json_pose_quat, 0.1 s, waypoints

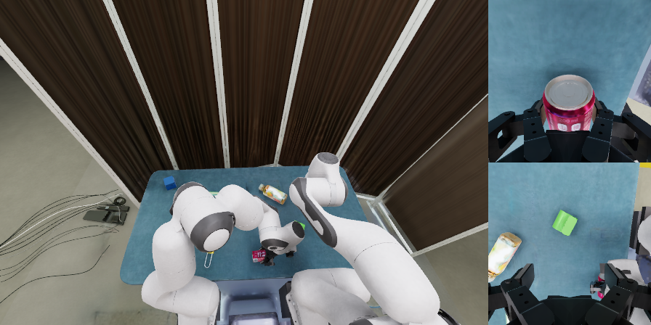R 324 -246 300, -3 1 -100, -100 -1 3, 85. L 181 -62 38, -6 38 -92, -100 -4 5, 50. Camera -87 46 1128, 63 -2 -77, -3 -100 0
{"right": {"position": [0.324, -0.246, 0.300], "rotation": [0.007, 0.710, -0.704, -0.017], "gripper": 0.085}, "left": {"position": [0.181, -0.062, 0.038], "rotation": [0.118, -0.704, 0.682, 0.159], "gripper": 0.050}}

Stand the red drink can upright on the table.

{"left": {"position": [0.196, -0.061, 0.064], "rotation": [0.036, -0.668, 0.733, 0.122], "gripper": 0.010}}
